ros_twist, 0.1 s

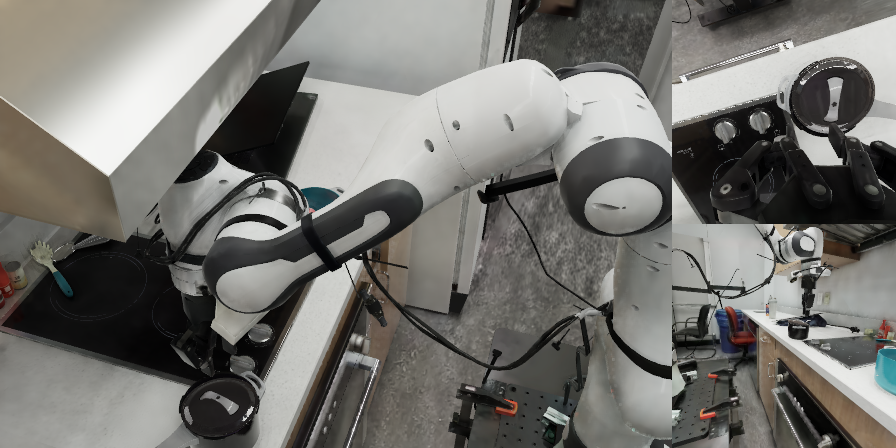R 566 120 328, -1 3 -100, 28 96 3, 45. Camera 195 696 1176, 24 -71 -66, -95 -31 0

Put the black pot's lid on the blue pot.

twist: {linear: {x: -0.006, y: 0.086, z: -0.011}, angular: {x: 0.03, y: -0.03, z: -0.12}}
gripper: {position: 0.045}
